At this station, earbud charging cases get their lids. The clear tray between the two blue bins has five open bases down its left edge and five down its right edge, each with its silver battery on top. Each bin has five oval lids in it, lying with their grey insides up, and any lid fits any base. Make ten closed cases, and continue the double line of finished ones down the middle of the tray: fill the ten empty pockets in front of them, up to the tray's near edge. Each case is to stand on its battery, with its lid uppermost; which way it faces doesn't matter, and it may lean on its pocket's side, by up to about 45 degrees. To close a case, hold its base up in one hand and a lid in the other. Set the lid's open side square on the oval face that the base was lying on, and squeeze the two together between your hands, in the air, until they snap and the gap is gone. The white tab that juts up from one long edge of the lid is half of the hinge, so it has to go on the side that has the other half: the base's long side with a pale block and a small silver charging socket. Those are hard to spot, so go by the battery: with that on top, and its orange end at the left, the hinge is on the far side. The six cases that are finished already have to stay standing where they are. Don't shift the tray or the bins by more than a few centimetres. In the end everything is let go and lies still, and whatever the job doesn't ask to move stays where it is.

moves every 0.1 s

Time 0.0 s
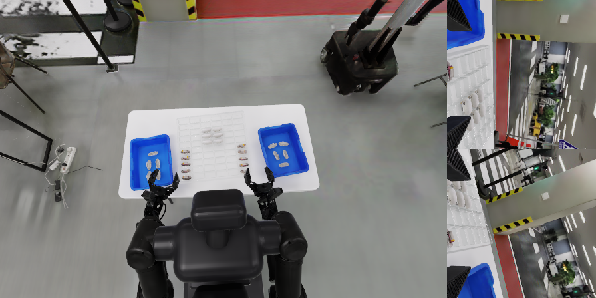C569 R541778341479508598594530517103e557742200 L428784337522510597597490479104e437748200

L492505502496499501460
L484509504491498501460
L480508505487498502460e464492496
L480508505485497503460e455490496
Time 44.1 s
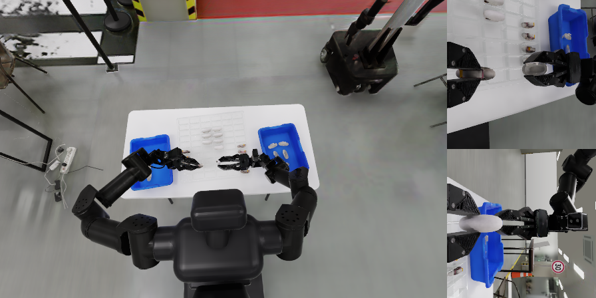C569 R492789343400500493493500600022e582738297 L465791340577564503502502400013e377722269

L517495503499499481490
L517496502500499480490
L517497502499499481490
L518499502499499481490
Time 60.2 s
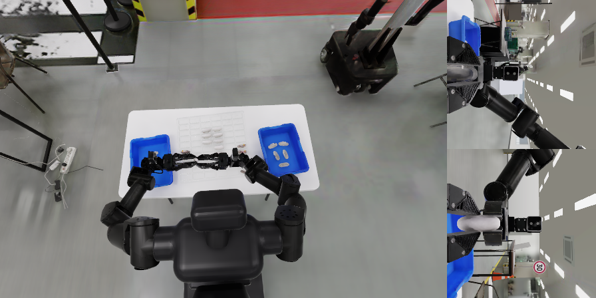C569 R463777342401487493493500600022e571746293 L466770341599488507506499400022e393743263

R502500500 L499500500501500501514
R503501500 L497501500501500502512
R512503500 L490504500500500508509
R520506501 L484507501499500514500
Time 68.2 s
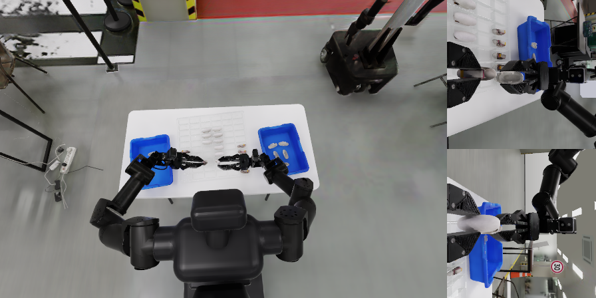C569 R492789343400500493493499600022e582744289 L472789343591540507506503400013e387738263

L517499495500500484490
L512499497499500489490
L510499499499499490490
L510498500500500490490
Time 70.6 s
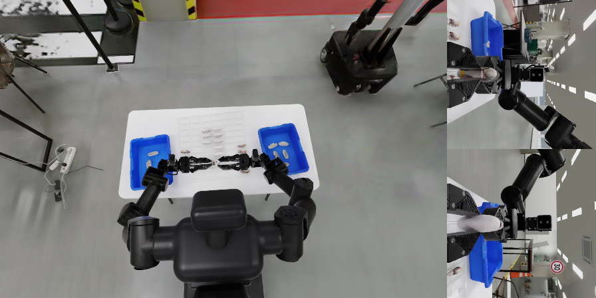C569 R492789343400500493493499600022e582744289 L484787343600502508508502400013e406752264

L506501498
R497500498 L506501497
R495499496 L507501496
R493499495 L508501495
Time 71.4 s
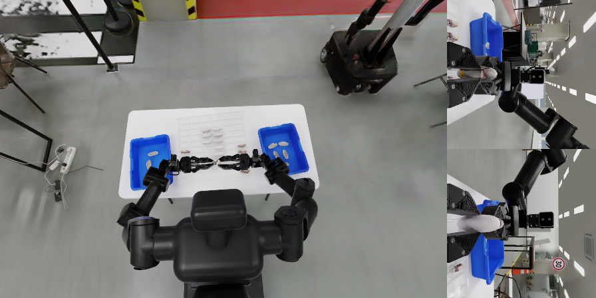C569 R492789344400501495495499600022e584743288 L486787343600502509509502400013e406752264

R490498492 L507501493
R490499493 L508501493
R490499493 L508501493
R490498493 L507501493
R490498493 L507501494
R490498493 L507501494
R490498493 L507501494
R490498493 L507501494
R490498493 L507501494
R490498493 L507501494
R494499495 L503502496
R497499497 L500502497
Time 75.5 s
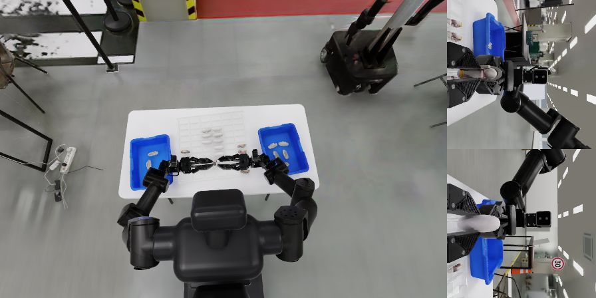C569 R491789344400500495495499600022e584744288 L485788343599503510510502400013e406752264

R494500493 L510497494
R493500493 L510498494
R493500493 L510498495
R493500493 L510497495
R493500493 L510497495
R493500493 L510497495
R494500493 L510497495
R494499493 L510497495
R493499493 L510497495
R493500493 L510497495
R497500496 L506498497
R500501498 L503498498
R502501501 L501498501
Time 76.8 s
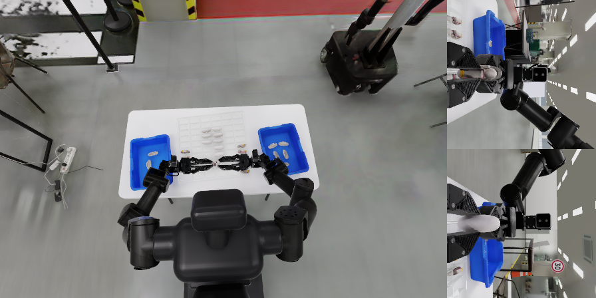C569 R491789343400500493493500600022e583744288 L485789342600503508508502400013e407752264

R502500501 L501498502
R502500502 L499498501
R501500501 L496498500
L494498500
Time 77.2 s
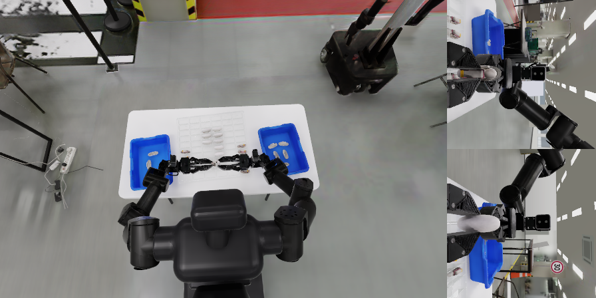C569 R492789343400500493493500600022e582744289 L484788342600502507507502400013e407752264

L492499501
L495499501
L499499501
L500498500
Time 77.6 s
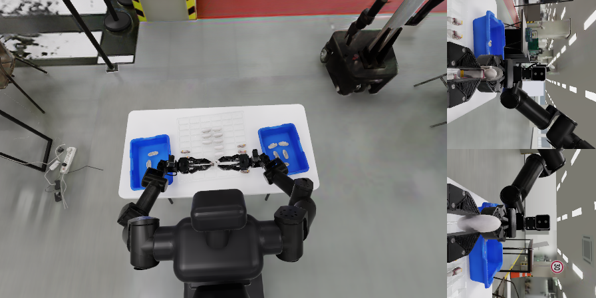C569 R492789343400500493493499600022e582744289 L483788342600502507507502400013e406752264

hold
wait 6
L503499501
L505498501
L507498500
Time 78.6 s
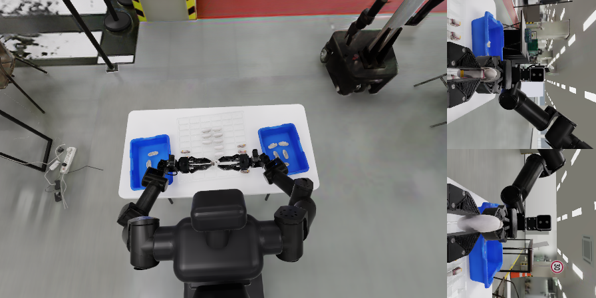C569 R492789343400500493493499600022e582744289 L484787342600502508508502400013e406752264

L509500500
L507501499
L503500499
hold
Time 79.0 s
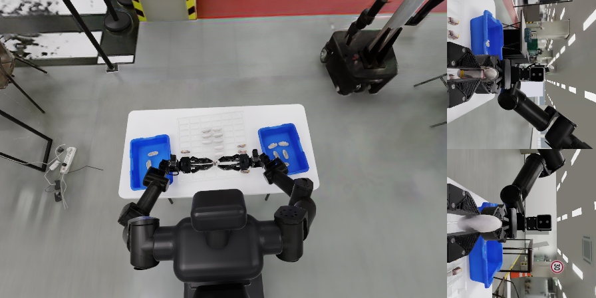C569 R492789343400500493493499600022e582744289 L485787342600502508508502400013e407752264

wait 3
R499500499 L503501499
R497500498 L505501498
R495499496 L507500497
R493499494 L508499495
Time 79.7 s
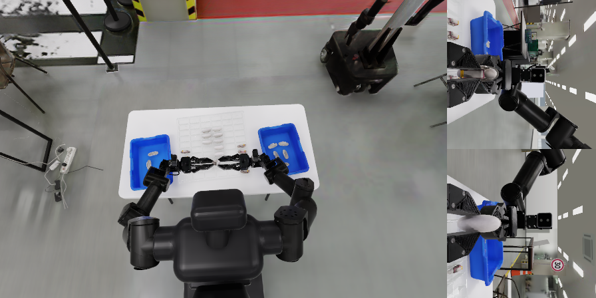C569 R492789344400500495495499600022e583744289 L486787342600502509509502400012e407752264

R492499493 L508500494
R492499494 L507500494
R494499495 L506500495
R494499495 L506500495
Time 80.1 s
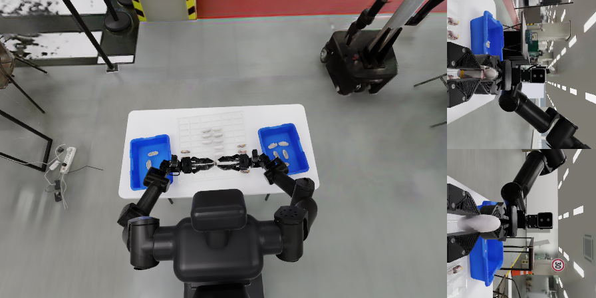C569 R491789343400501495495499600022e584743288 L487787342600502509509502400012e406752263

R494499495 L506500495
R494499495 L506500495
R494499495 L506500495
R494499495 L506500495
R494499495 L505500495
R494499495 L505500496
R494499495 L506500496
R494499495 L506500496
R494499495 L505500496
R494499495 L505500495
R495500495 L502500496500501500530
R496500495499498500490 L498500496499501501530
R500502497500499495490 L485501498496497503525
R506504500501499491490 L472502501494493505509
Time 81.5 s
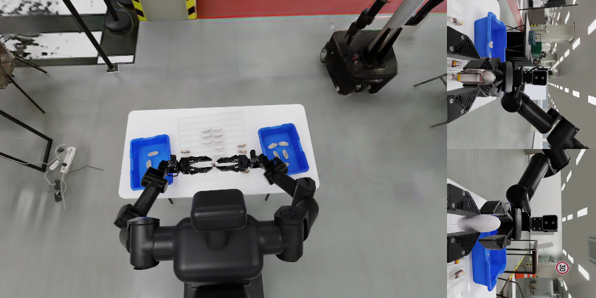C569 R490790342400505493493500600022e586742289 L483787342599506511512498401040e402750261

R512503504501500489490 L467502502493491506500
R510503505501500489490 L467502503492490507500
R509503505501499489490 L467502504492490507500
R508503507501500488490 L467502504492490507500
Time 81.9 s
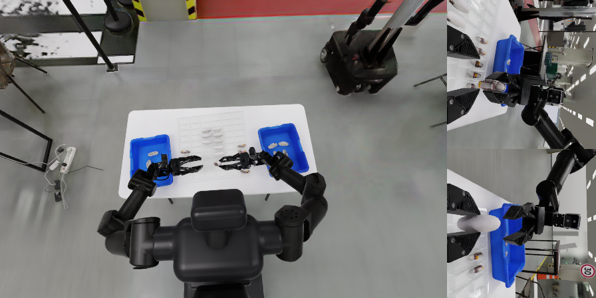C569 R494792344403522493493500600022e594735290 L470788344595517525527489404041e390744254

R507502509502500488490 L467503506492489507500
R506502509502499488490 L467503506492490507500
R504502510501500488490 L467503507491490507500
R504501510501500488490 L467502509492490507500
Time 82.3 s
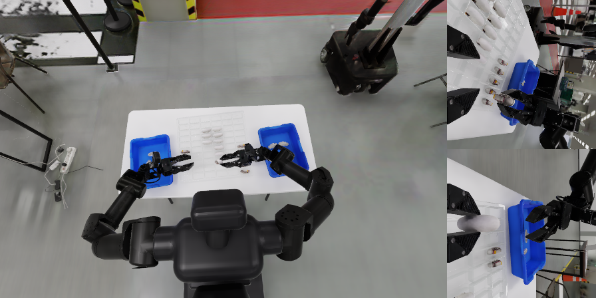C569 R496794347408539493492500600022e598728293 L456790348588530537543480412041e382735249

R503501510502499488490 L468502509492490507500e487484492
R502501511502500488490 L468503509492490507500e488485493
R501501511501500488490 L468501509492490506500
R501501511501499488490 L467502509492490507500
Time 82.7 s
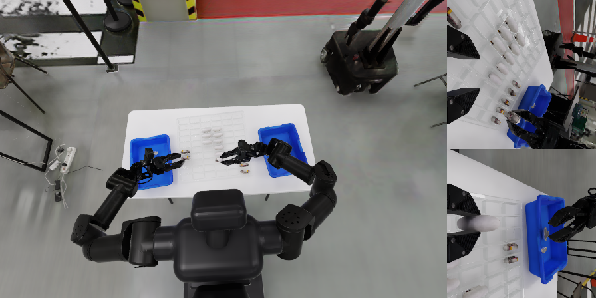C569 R497796351417555493492500600022e599723297 L442791351578544545558475423041e376728247

R500501511502500489490 L467503509492489507500
R496502510502500489490e494496509 L468502509492489507500
R495503507501499489490 L468503508492490507500
R494501508501499490490 L467502508492490507500
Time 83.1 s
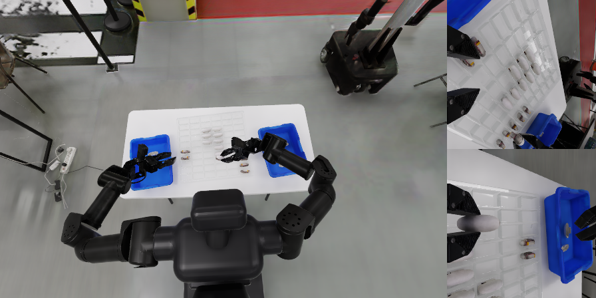C569 R497798355428569495492499600022e597720301 L429793354565557549572472437041e373722247

R496503508501499489490 L467501509492490507500
R495505506501499488490 L467499510493490507500
R495506505501499488490 L467499509493490507500
R495506504502498489490 L466500507493490507500
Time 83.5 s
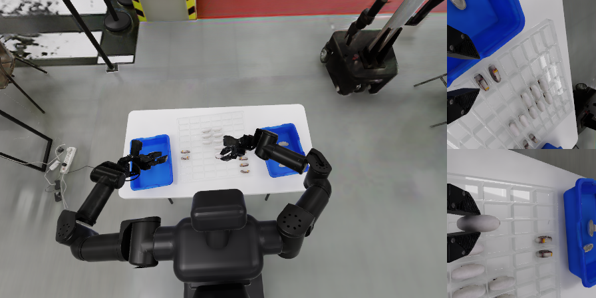C569 R497801357442581496492499600022e592718306 L415795356551570550583473452041e371717249

R497507504502499489490 L465501506493489507500
R497507504501499488490 L464501504493489507500e501500505
R496507503501499488490 L466504503493490507500e502504506
R496508503501499489490 L468506503493489507500
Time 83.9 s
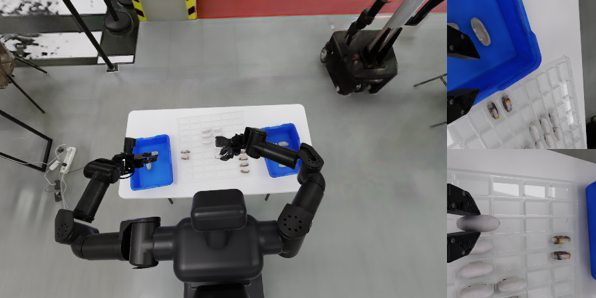C569 R497805359457590497491499600022e584716312 L401797356535581548593478469041e371717252

R498509503501499489490 L472513502492489506500
R499509502501499488490 L475519502492489506500
R498509502501500488490 L481525501492489506500
R498509502500500488490 L486525502493490505500
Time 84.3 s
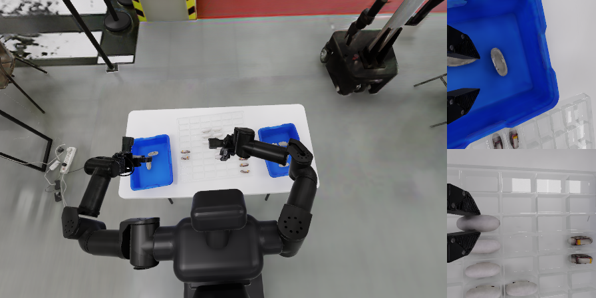C569 R497809360473596498491499600022e576715316 L390806356519589542598485487041e374722257

R498505501500499493490 L494515502496494502500
R498504502501499494490 L496514502496495503500
R501506502501500492490 L494517501495493504500
R497506500500499493490 L498517501495494503500
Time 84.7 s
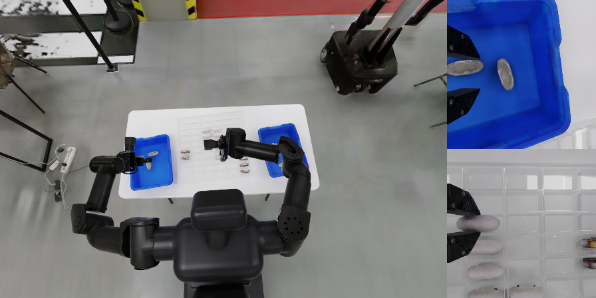C569 R497811360483599499490499599022e568714319 L387813356510593536599490496041e378727261

R498504500500500496490 L499509501498496502500
R500504501500500495490 L499508502498496502500
R499504501501500494490 L498509500496495502500
R498504501501500495490e486504501 L500509501496495502500
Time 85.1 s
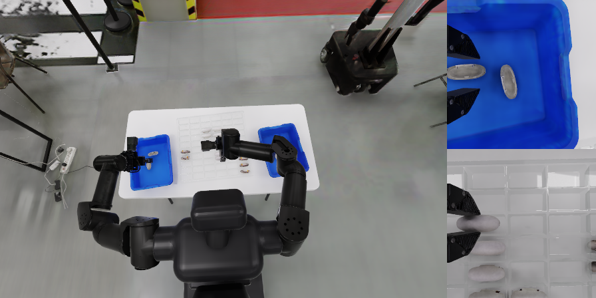C569 R498813360491600500490499599022e563714320 L386817356504595532600495503041e381730264

R499504501500500496490 L500507502497495502500
R498504498499500497490 L501505501498497501500
R498505499500500495490 L500504502498496501500
R499506500500500494490 L499506501496494503500
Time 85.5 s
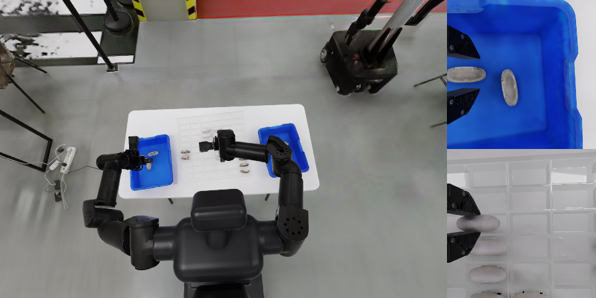C569 R498815360497600500490500599022e558715320 L385820355499596528600499509041e384733267

R498506500500499495490 L502506502496495502500e506500512
R500503501501500497490 L503502503e500496507
L497500501
L498500501
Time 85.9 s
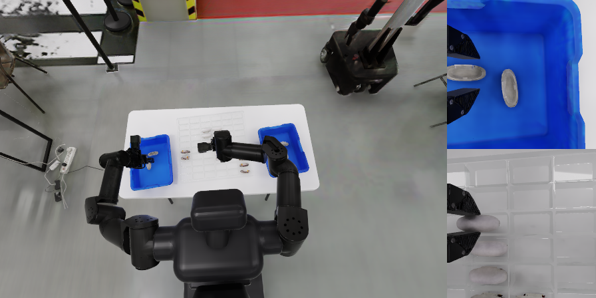C569 R498816360501600501490499599022e555715320 L386821356497597525599500512041e385733270

R497500500
R497500500
hold
hold
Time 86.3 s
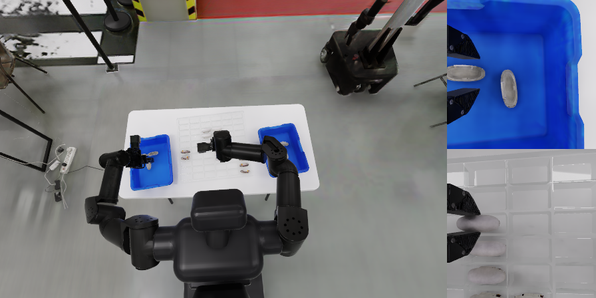C569 R497816360501600501490499599022e555715320 L386821356497597525599500512041e385733270

hold
R500505500 L500505501
R500509499 L500509502
R500510498 L501511501
R500509498 L501509502
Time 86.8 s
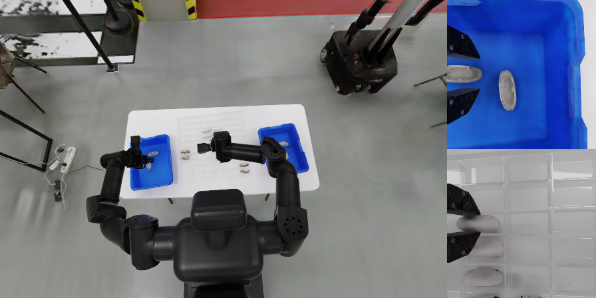C569 R497819360501600501490499599022e554717320 L385824356497597525599500512041e386733271

R500507499 L501505501
R501507499 L501505502
R501507499 L501506502
R501509498 L501507501
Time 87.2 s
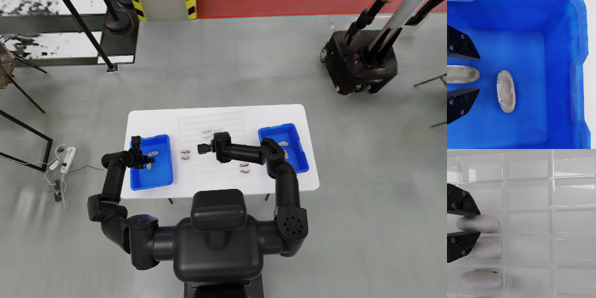C569 R497821360501600501490499599022e553718319 L385826357497597525599500513041e387733272

R500507499 L501505501
R500504499 L501503501
hold
hold
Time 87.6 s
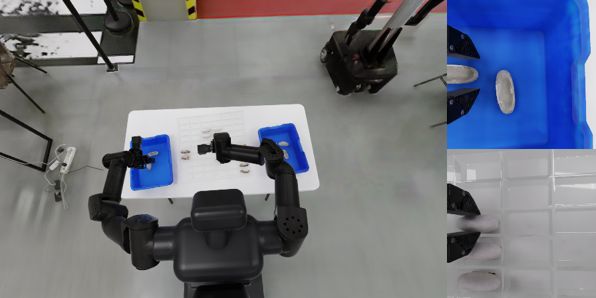C569 R497822360501600501490499599022e553719319 L385827357497597525599500512041e387734273

hold
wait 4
R500500500500500500515 L500500500500500500474
R500499500500500500515 L500500500500500500474
R500493500500500500513 L500493498500500500481
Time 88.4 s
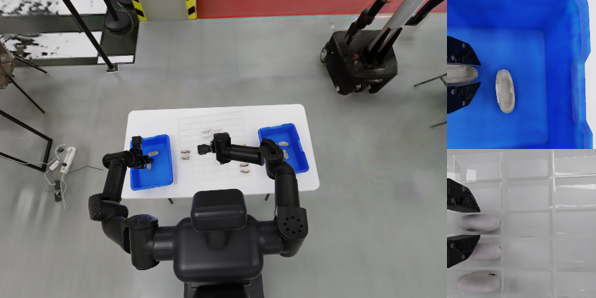C569 R497822360501600501489499599033e553718319 L385827357497597525599500512022e386733272

R500486500500500500506 L501487496500500500493
R500477500499500505500 L503471492505505497493
R502472502499501510500 L506460488509510493493
R502470503500501514500 L508454485511512492490
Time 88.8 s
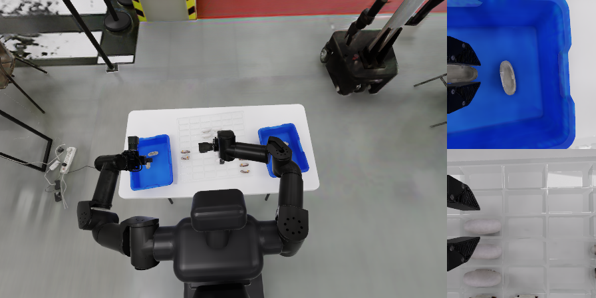C569 R496814359492600499489500599037e561716319 L389814355507594535600491503022e379728262

R499470501500501517500 L514454483511513492490
R499470500499501517500 L520459482511513492490
R499471498498501517500 L524465482510513491490
R497472497499501517500 L526474483509513491490
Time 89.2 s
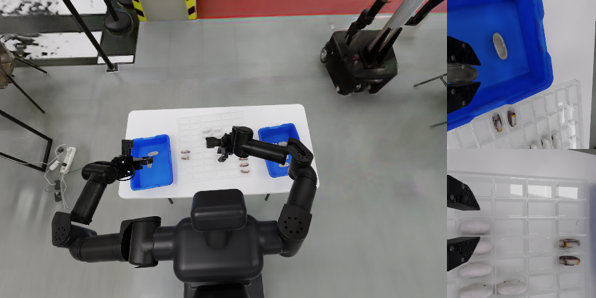C569 R494802358467594497489499599037e578715316 L399796351528583548596478482022e370715248

R498473497499502517500 L525479486510513492490
R495473494499501517500 L525485486510513492490
R495474494499501517500e527509479 L526488486510513491490
R493478491499501517500e523512479 L527489488510513491490
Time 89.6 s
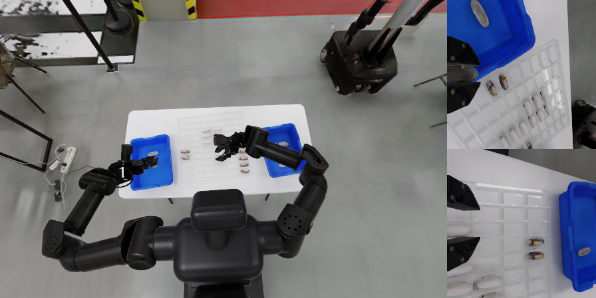C569 R490791355444583496490498599037e589717309 L410787348548570553587472459022e368710239

R493483490498501517500 L528489490510512490490
R494487490498501516500 L529489493511512490490
R495491492499502516500 L530490493511512490490
R494493491499502516500 L530492493510512490490
